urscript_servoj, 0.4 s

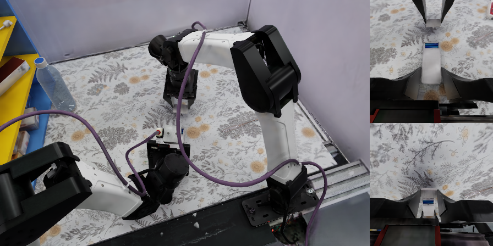R joints 24 117 90 -52 13 49, 377 -147 49, 25 -14 -96, -43 -90 2, 46. L joints -74 113 44 39 -45 -23, 227 -72 24, 85 -38 -35, -41 -91 1, 54. Camera -137 3 702, 55 -17 -82, -31 -95 0
servoj([0.4205, 2.0486, 1.5698, -0.9084, 0.2227, 0.8515]) # right
rq_move(116) # right
servoj([-1.2932, 1.9684, 0.7610, 0.6823, -0.7831, -0.3974]) # left
rq_move(90) # left

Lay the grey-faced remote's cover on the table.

servoj([0.4071, 2.0550, 1.5846, -0.8830, 0.2260, 0.8270]) # right
rq_move(139) # right
rq_move(135) # left
